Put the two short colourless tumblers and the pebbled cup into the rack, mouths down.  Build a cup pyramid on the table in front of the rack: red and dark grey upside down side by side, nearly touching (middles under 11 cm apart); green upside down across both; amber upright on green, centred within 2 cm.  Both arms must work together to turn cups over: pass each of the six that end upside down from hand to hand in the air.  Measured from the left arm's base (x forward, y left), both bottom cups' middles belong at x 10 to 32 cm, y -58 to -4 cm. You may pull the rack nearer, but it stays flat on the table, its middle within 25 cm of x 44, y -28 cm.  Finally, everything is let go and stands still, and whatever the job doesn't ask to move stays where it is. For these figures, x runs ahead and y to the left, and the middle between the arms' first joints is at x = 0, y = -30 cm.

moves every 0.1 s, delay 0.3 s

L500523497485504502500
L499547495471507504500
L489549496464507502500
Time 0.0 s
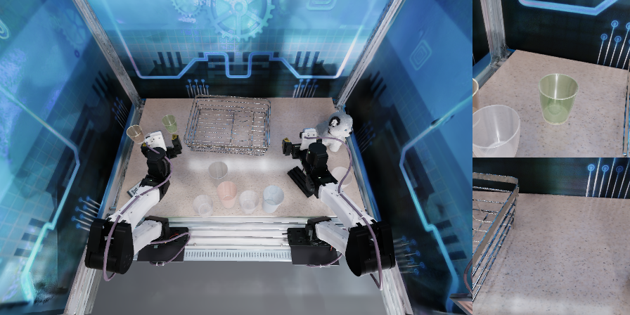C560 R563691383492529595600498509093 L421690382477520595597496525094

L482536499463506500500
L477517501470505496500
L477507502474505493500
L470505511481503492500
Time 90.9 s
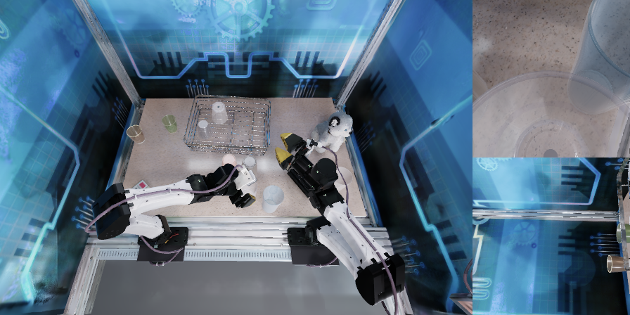C560 R536665361438494578497600506092 L513705334572565524542487410082

L501443524480484462490
L499445524481484461490
L496450523481484462490
L494455523481484463490
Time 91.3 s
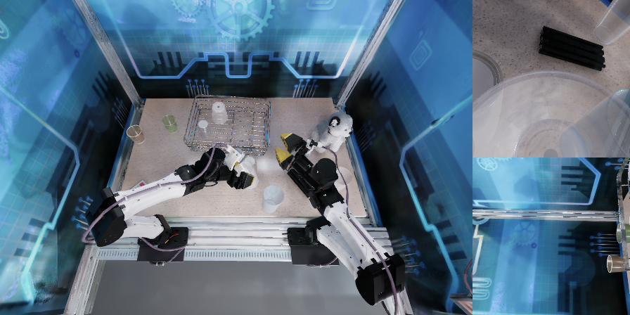C560 R536665361438494578497600506092 L511692346582549530553457427082

L492455524481484463490
L490458527481483462490
L487462530481483462490
R492496503503498501500 L485470535480482463490
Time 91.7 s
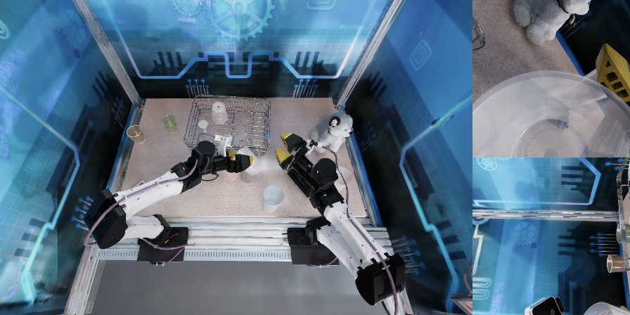C560 R536665361438494578497600506092 L510681356587529541548428449082

R484491505505497502500 L482476539480482464490
R468502514501494501500 L479485542481482468490
R455510519498492499500 L476492544482483471490
R460514521496494498500 L476500541486485478490
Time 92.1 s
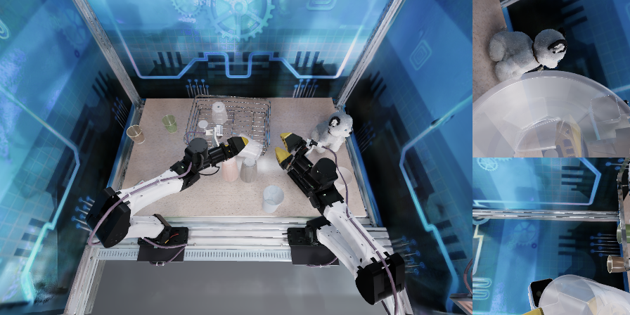C560 R535665362437493578497600506092 L507672365585510552528408474082

R470513519497498498500 L477506537489487484490
R487500511 L484500522495492489490
R495492506503502501500 L491492511500495492490
R500492503503502501500 L496486502503498494490
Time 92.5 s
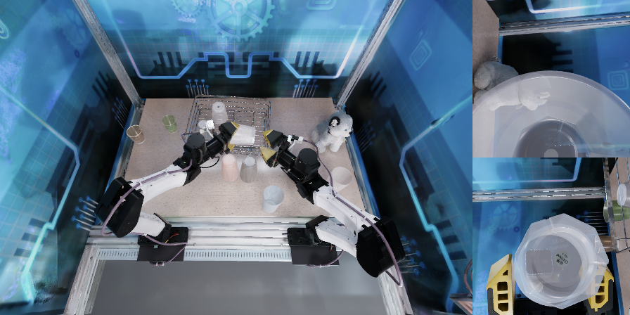C560 R521673368429502570501600497092 L501674379576505565509400497082

R501494502502502501500 L497486501504499495490
R501497502 L497488500504499496490
R501497502 L497488500504499497490
R501498501 L497490500504499498490
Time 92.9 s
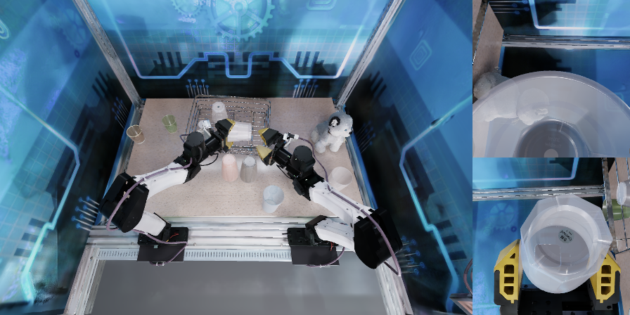C560 R518673370429502570501600497092 L498677384572505569504400504082

L497493500503499499490
L497496500
L498498500
hold
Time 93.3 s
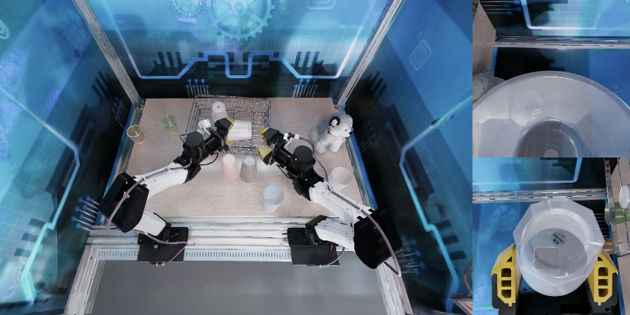C560 R519672370430501571500600498092 L498674384572502569501400501082

hold
hold
hold
hold
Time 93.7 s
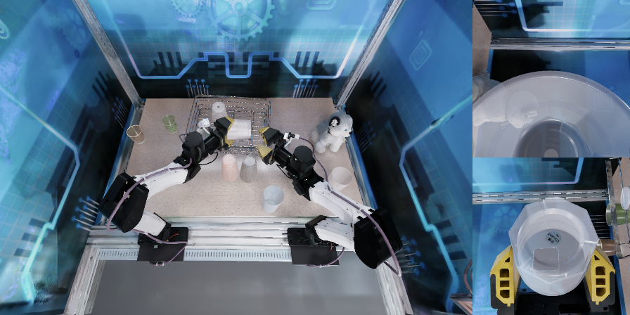C560 R519672370430501571500600499092 L498673384572501570501400500082

hold
hold
hold
hold
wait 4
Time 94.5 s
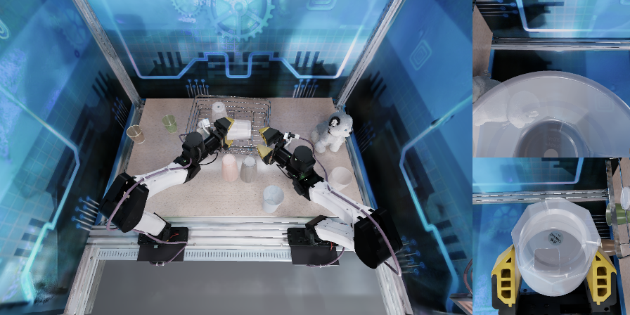C560 R519672370430501571500600499092 L498674384572501570501400500082

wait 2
R496496505502500501500
R492492510504501502500
R483494518503501501500
R477493524502501501500
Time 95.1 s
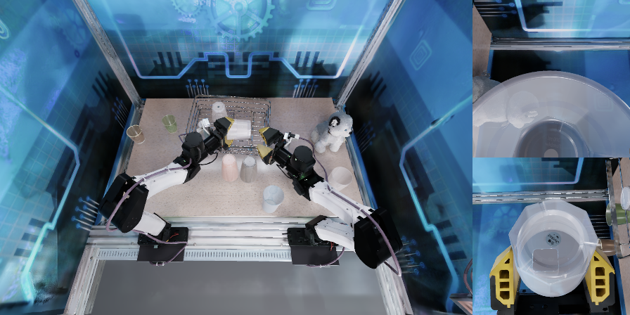C560 R519672370430501571500600499092 L498673384572500570501400499082

R474492528
R475493528502501501500
R480494524
R484493520501501501500
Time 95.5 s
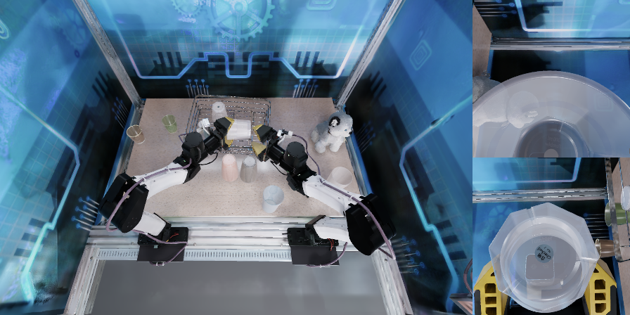C560 R512674375429502570501600498092 L498673384572500570501400499082

R492493512
R497494507
R500496504
R500496503
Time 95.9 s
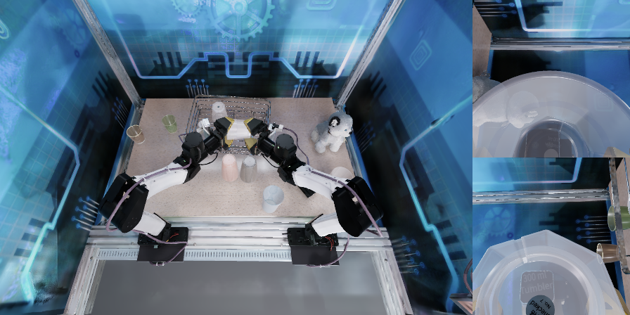C560 R505674382429502570501600498092 L498673384572500570501400499082

R500497503
R500497503
R500498502
hold
hold
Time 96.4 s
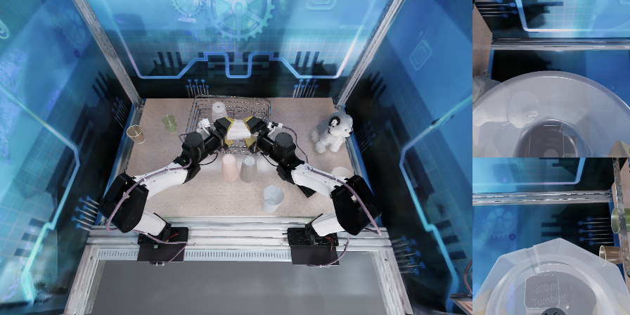C560 R505673383429501571500600499092 L498673384572501570501400500082

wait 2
R500500500500500500493
R499500500500500500493
R500500500500500500486
R499500500500500500486
